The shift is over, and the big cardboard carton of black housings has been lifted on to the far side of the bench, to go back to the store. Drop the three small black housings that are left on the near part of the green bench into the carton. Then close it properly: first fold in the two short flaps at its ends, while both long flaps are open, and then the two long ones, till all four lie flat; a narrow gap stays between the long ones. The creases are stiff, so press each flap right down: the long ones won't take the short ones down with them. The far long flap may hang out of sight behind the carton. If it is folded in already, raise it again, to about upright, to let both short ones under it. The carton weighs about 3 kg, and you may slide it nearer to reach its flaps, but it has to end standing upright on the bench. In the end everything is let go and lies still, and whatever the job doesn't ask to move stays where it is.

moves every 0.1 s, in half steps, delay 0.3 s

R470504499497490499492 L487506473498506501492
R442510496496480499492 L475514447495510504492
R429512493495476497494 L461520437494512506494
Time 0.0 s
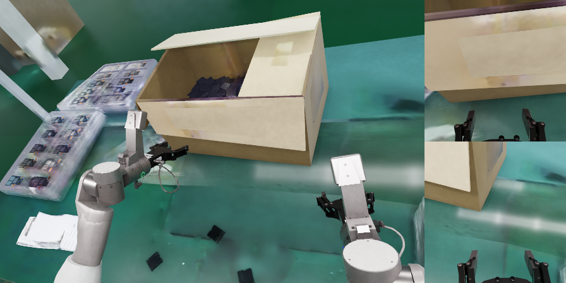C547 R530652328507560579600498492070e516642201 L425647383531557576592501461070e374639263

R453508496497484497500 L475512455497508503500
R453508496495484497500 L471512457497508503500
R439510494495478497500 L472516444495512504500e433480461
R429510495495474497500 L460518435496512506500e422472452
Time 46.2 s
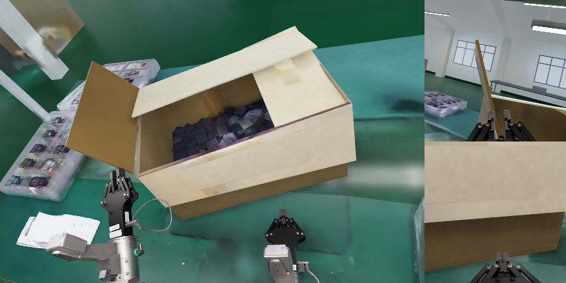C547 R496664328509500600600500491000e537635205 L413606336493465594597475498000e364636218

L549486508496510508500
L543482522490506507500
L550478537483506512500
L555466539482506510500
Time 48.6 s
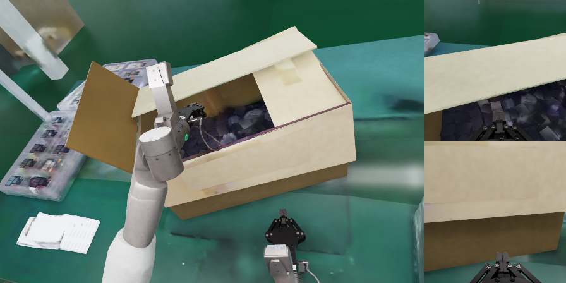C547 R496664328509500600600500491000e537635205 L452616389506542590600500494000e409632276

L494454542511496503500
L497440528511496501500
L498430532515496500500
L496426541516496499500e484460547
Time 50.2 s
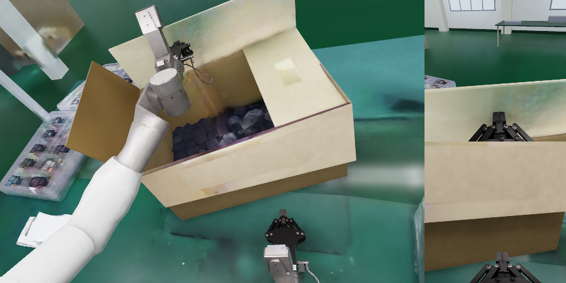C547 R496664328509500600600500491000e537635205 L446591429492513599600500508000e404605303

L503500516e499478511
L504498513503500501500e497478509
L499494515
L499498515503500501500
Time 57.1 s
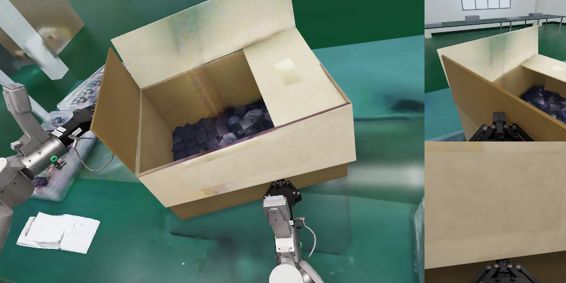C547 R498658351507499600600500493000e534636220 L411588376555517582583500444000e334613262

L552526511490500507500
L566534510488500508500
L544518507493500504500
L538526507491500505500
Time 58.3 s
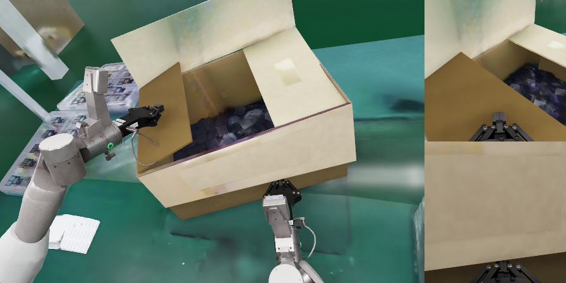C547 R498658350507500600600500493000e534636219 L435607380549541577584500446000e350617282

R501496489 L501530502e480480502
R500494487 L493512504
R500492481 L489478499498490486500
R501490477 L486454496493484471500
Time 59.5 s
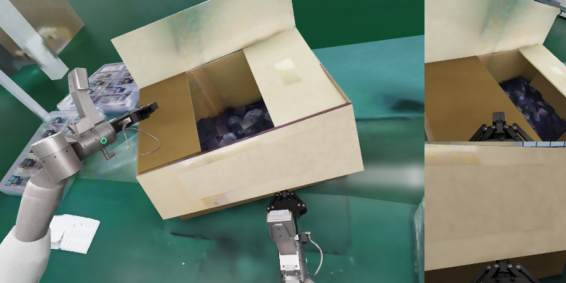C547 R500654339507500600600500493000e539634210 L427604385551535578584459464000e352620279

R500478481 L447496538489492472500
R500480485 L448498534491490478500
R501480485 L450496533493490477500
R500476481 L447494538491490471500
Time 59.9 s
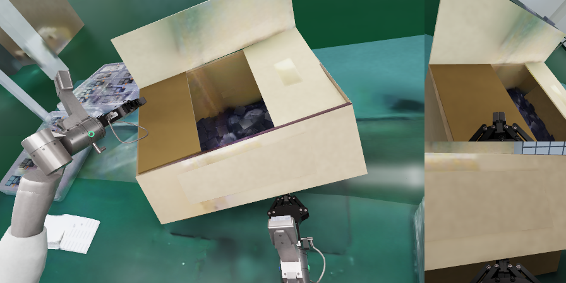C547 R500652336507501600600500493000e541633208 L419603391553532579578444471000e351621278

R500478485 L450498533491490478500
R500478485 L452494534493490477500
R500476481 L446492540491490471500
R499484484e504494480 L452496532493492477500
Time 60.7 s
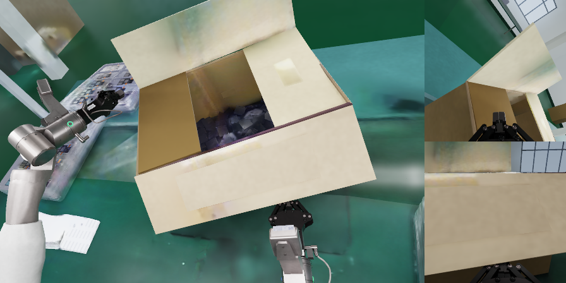C547 R501645329508499600600500492000e544629202 L401602404553524581557419487000e353621280

R498498492 L476496516496496489500
R497498490 L476496516496496489500
R499498490 L474496517496494489500
R498500492 L481496514497496490500
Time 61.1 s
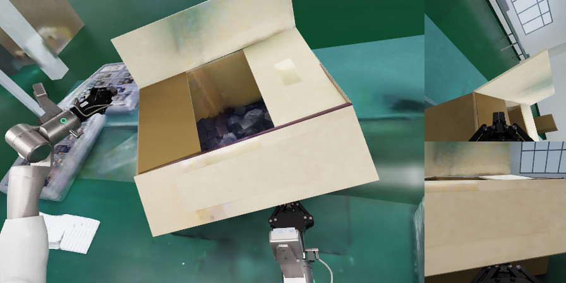C547 R501642327508499600600501492000e545628200 L395601409552521583547412493000e356621282

R498502492 L483496512497496490500
R498502492 L482496510498496492500
R498502492 L482496510498496492500
R498502492 L485498511498498492500
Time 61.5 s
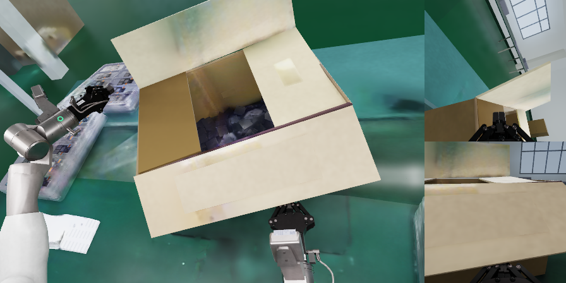C547 R501640326508499600600501492000e546627200 L391601412552520583541409496000e357620283

R496504495 L486498509498498494500
R497506497 L491498505
R497508497 L494496502
R497508497 L496498501
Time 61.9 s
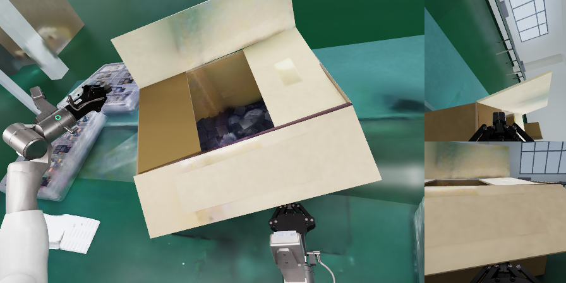C547 R502639325508499600600501492000e547627199 L388601413551519584537407498000e357619284

R497508499 L496498501
R497506499 L496498501
R497506499 L496498501
R497506499
R497504499
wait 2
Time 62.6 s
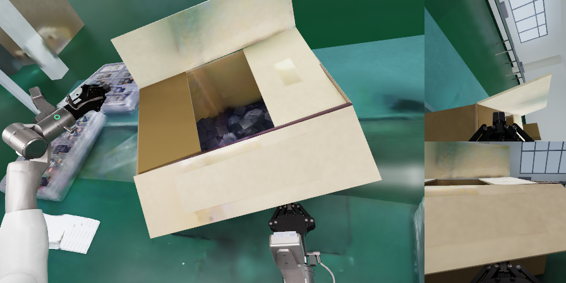C547 R501639325507499600600501493000e547627199 L388600414551518584536407499000e357619285

hold
R501472489508494499500 L508500518495498491500
R503444476516490499500 L516500537491496484500
R505428469523490499500 L525500545489498480500
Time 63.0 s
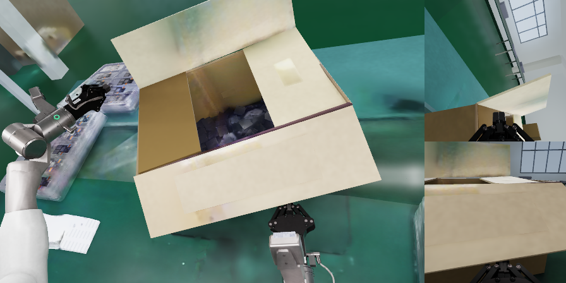C547 R501640325507499600600500493000e548626198 L388600414551518584536407499000e358619285

R502452480515494500500 L518498530494500487500
R503454489511494501500 L516498531492498488500
R501434489515492500500 L519500538491496484500
R502420487517490501500 L527500544490498482500
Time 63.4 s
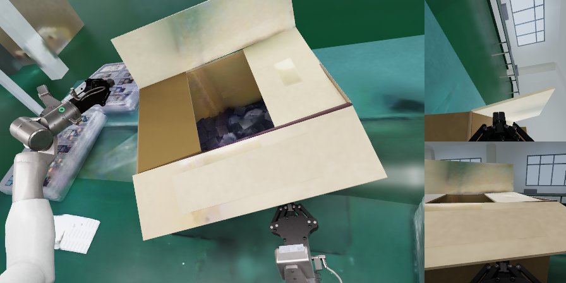C547 R502630320501488599600500499000e553621196 L390600421551518584525403505000e363616291

R501446491511492501500 L517500528492500488500
R501450504508494499500 L517496526496500493500
R498436513511494501500e504496505 L519498532497498497500
R499418517515494501500e505498509 L527500538498500494500
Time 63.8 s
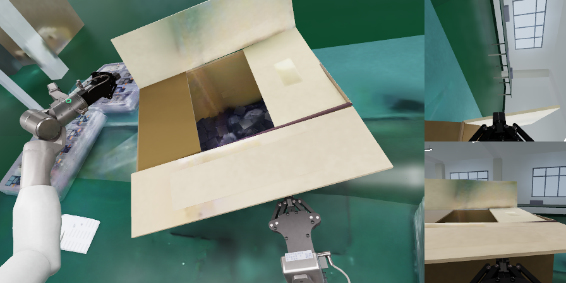C547 R502618318495480598600500505000e556617196 L394600428552518584514402512000e367612296

R502444512509496501500 L518498524
R499452523506498500500 L515502520
R496446539504498501500 L517500528
R496430547507496502500 L525500532
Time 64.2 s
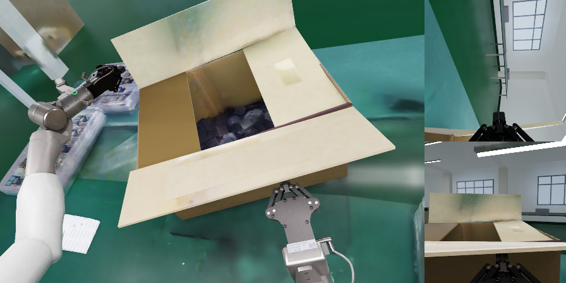C547 R501608320492474596600500509000e558616197 L396600433552517584511401513000e370607301

R497446530507498502500 L517500520
R497456537502500499500 L515494489499500503500
R494460552494500500500 L514490466
R495448563494498500500 L520484458499502504500
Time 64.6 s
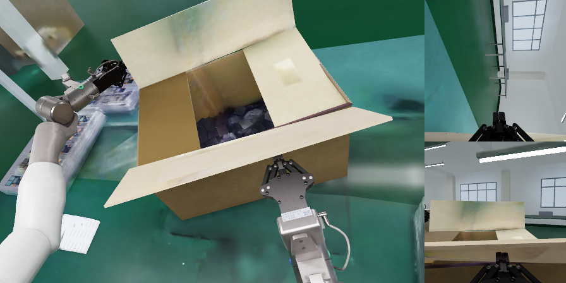C547 R501598328490472595599500511000e557618204 L400600439552517584511401513000e372603303

R496460541 L512492471
R498468545496500499500e481520544 L513494462500502506500
R494478561485500499500 L515496447499502511500
R495468571485502500500 L517496436500504513500
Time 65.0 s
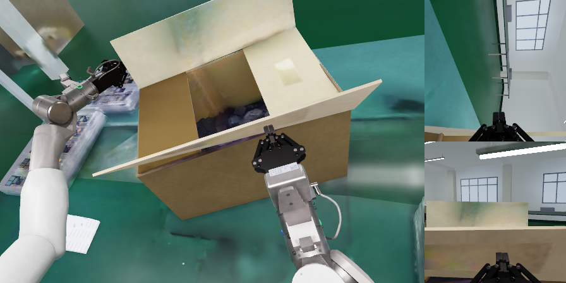C547 R499592338489477597599500512000e555621213 L402598433551520584513402515000e372608300

R496470545494502500500 L512496458501504508500
R494480548489500499500 L509506462500504513500e501524483
R492496561480500498500 L506520452498504520500e497528478
R492492574479500498500 L511522444498506521500
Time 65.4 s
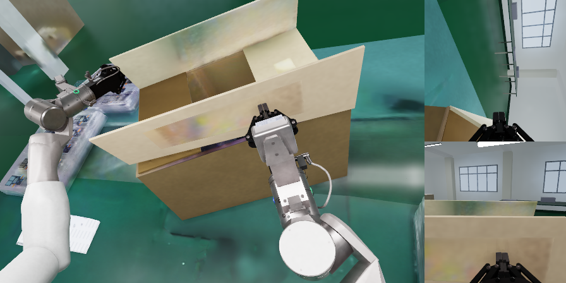C547 R498590348489487599599500511000e551624222 L404598424551524583519403516000e371614296

R494488548487500500500 L509514463500504513500
R493498544489500499500 L507522468500504513500
R492522555480500498500 L507536462497504518500
R492528566477500499500 L509546455497506522500
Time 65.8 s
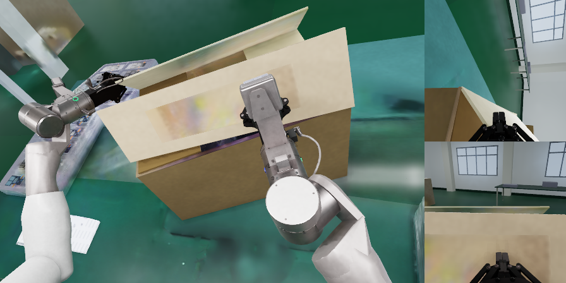C547 R497590361489501599599500511000e547623237 L406600415550531581532407516000e370619292

R490530562477500499500 L509544462496506520500
R491538557476500497500e463488556 L507542468497506518500
R492540553476500497500e464488551 L507538475499506515500
R493548544475500500500 L506538479498504513500
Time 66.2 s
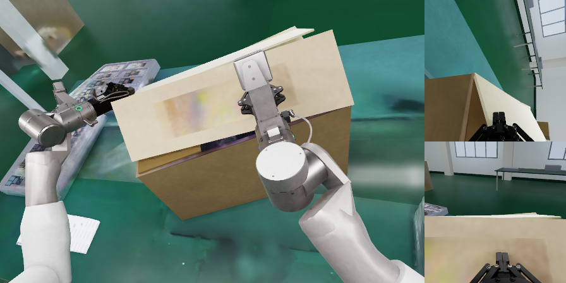C547 R496597372489518598599500511000e542621247 L407608407548539578543411517000e368622288

R493554536475500500500 L505538482498504513500
R495550529479500498500 L504534486499504511500
R495542516483500499500 L501520491500502506500
R496540508487500498500 L503510495
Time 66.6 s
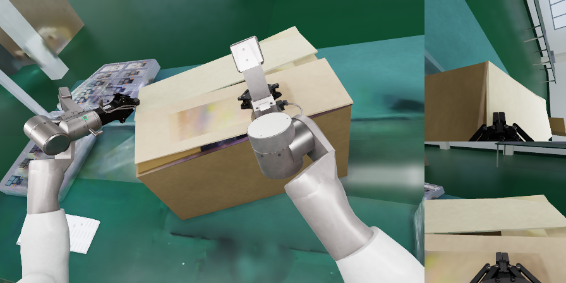C547 R495608381490537593599500511000e536619255 L408615403547544577551416517000e366624285

R497524503493500498500 L496482493506504506500
R498522501494498500500 L491452490513508508500
R500496481496498499500 L485428492520508510500
R500470462498500501500 L483422493522508510500
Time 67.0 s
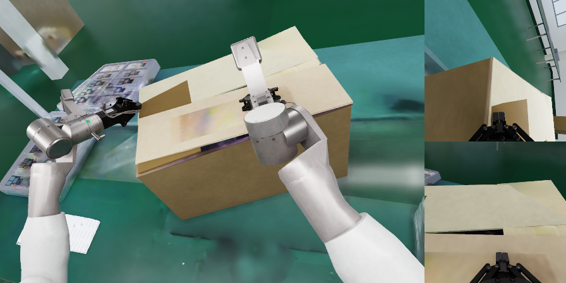C547 R495613383490543590599500511000e534617259 L408615402547544577553417515000e365625284

R502462466 L488452495513504506500
R502464479504500501500e522490495 L494482500
R502476487e526484496
R503478491
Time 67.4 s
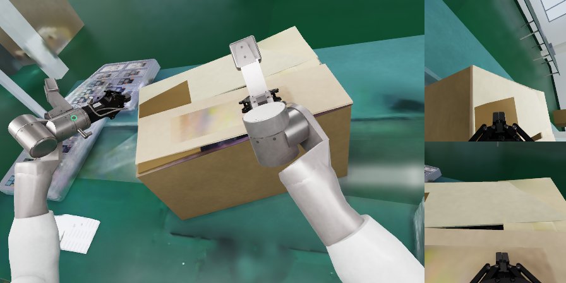C547 R495609378490545589599500511000e535617258 L405603401548538579559419502000e362623284

R501480491
R501482491
R501482491503500501500e518488496
R501484491e522486497
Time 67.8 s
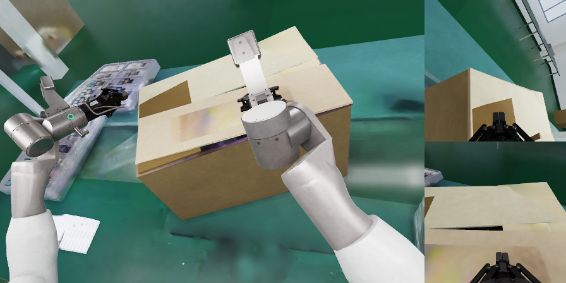C547 R495606376490544589599500511000e538616257 L405602401548538579559419502000e361622284

R504486494
R502490499
R500494500
R500496500
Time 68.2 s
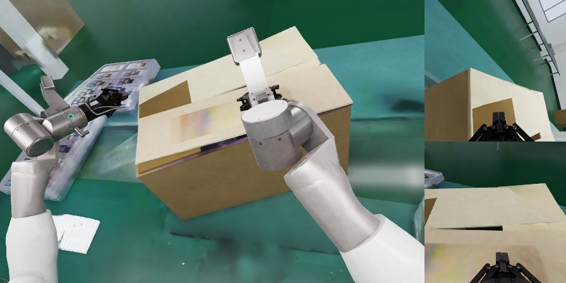C547 R495604374490543590599501511000e540615257 L405603401548538579559420502000e361622284

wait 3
R498484480502500499540 L485486480502500499540
R495470459502500499540 L470474459502500499540
R494468454500500500540 L460470454500500500540
R496474461501500502540e520490491 L466474460500500500540
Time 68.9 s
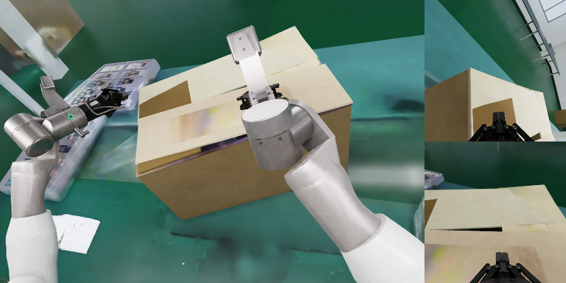C547 R495602373490543590599500511009e540615257 L405602399549538579559419502009e360622284

R494478468501498502528e529480493 L471480469500498500528
R503486484501500497515 L482490483500498500515
R500486487 L485492486
R500490485e522480497 L486492483e470490486
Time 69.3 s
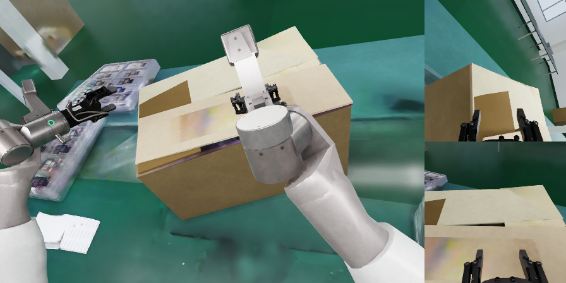C547 R495597365490543590599501511067e542614255 L399596391549537579559419502067e356622280

R497488484e528474495 L484490484e468488485
R503488489 L488494487
R499490490 L492496488
R499492490 L490494488
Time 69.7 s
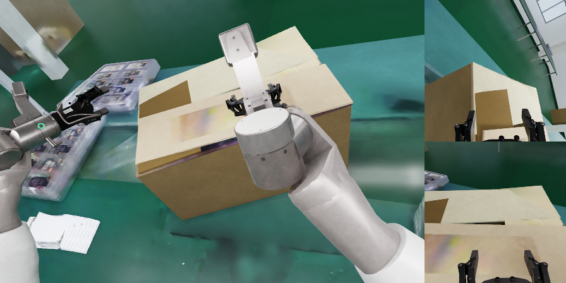C547 R494595362490543590599501511069e545612255 L396594389548537579559419502069e352621278

R501492489e522476495 L490494488
R501494489e528472495 L488494489e477490488
R504494494 L491496492e480490490
R499496498 L495500497
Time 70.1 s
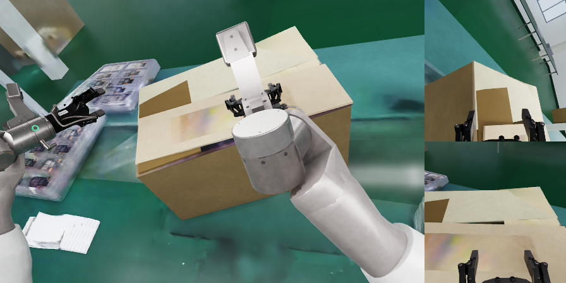C547 R494593360489543590599501511069e548609254 L395593386549537579559419502069e350620277

hold
hold
hold
hold
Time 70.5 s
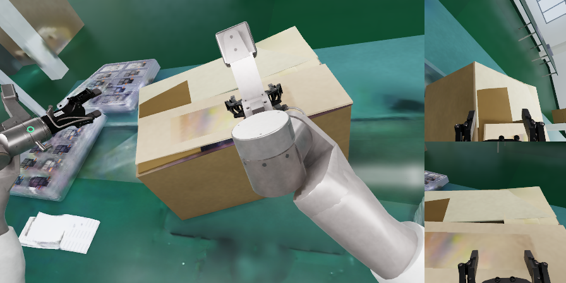C547 R494593359490543590599500511069e550607254 L394592386548537579559419502069e347619275

hold
hold
hold
hold
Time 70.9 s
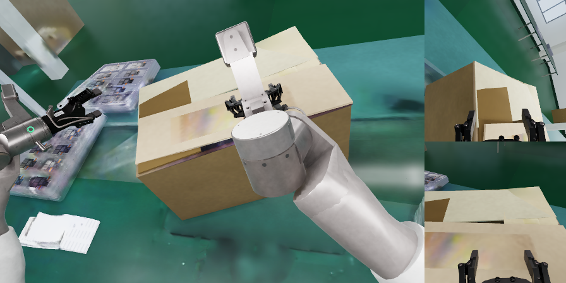C547 R494593359490543590599500511069e550607254 L394592386548537579559419502069e347619275

hold
hold
hold
hold
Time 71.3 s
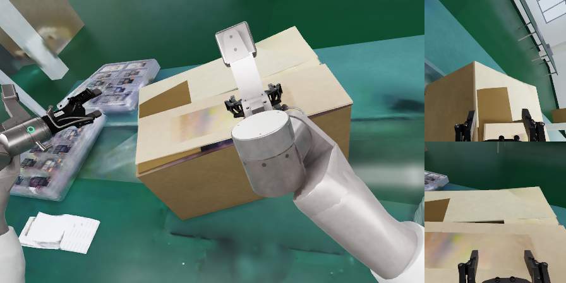C547 R494593359490542590599500511069e550607254 L394592386548537579559419502069e347619275

done
